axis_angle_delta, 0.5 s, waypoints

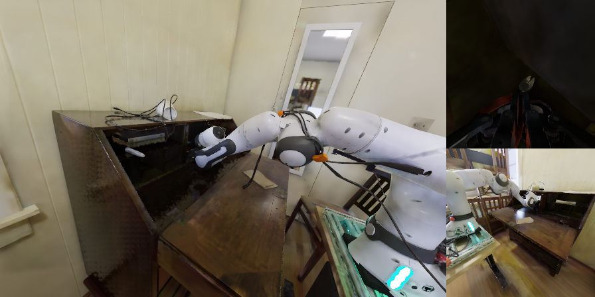R 898 -263 50, 74 -40 -54, -61 -74 -28, 9. Camera 391 488 385, 32 -89 -32, -91 -38 17

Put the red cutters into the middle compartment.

position: 1.7 0.2 -1.4; rotation: -0.61 0.43 0.66 5.9; gripper: 0.0
